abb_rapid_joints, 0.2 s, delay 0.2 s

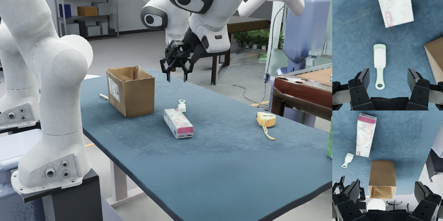R joints 4 -23 -38 -141 25 101 10, 353 -340 306, 6 69 -72, -100 8 0, 76. L joints -15 22 -20 -111 28 128 28, 538 -53 158, 14 20 -97, -83 56 0, 53. Camera -253 -1166 539, 52 78 -36, 83 -55 -1
T_ROB_R: MoveAbsJ [3.7,-23.1,-38.0,-140.7,25.3,100.6,10.4], vmax, fine, tool0;
T_ROB_R: g_MoveTo 76.3;
T_ROB_L: MoveAbsJ [-14.8,22.0,-20.0,-110.8,27.7,128.3,27.8], vmax, fine, tool0;
T_ROB_L: g_MoveTo 52.9;

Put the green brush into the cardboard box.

T_ROB_R: MoveAbsJ [4.1,-21.4,-38.7,-139.6,26.4,98.9,8.9], vmax, fine, tool0;
T_ROB_L: MoveAbsJ [-16.9,28.3,-18.7,-105.8,31.1,128.7,25.9], vmax, fine, tool0;
T_ROB_L: g_MoveTo 53.0;
